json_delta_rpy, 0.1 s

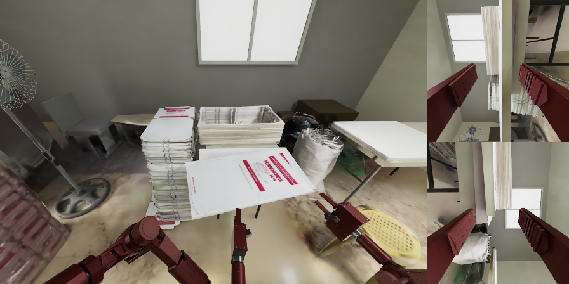R 522 -535 49, 94 33 0, 0 0 100, 56. L 439 -110 51, 99 -12 0, 0 0 -100, 56. Base. Head 0 34. Camera 93 0 698, 82 0 -58, 0 -100 0

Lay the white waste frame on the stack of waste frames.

{"right": {"position": {"x": 7.0, "y": 3.5, "z": -3.8}, "rotation": {"roll": 0.2, "pitch": 0.1, "yaw": -0.1}, "grip": 0.46}, "left": {"position": {"x": 3.3, "y": 0.0, "z": -4.7}, "rotation": {"roll": 0.1, "pitch": 0.2, "yaw": 0.0}, "grip": 0.46}}
